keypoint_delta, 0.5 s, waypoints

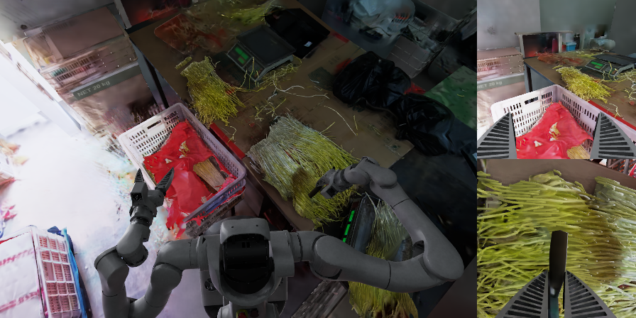R 384 1120 422, -15 97 19, -69 -24 68, 20. L -330 895 406, -4 37 93, 100 -1 5, 119. Camera 1179, -1 89 46, 100 1 0

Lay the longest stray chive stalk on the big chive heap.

R500503500514505486484494515
